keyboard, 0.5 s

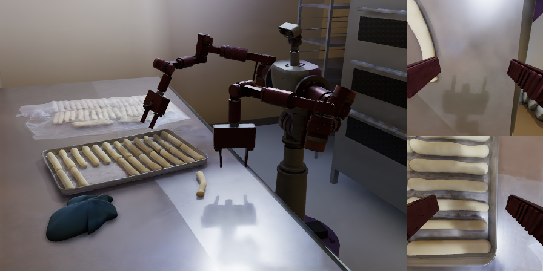R -286 667 2013, -41 89 -22, -53 -4 85, 92. L 118 676 1527, 0 100 0, 100 0 6, 92. Base. Camera 777, 0 34 94, 100 0 0

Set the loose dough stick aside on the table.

B 25 -4 -0.6
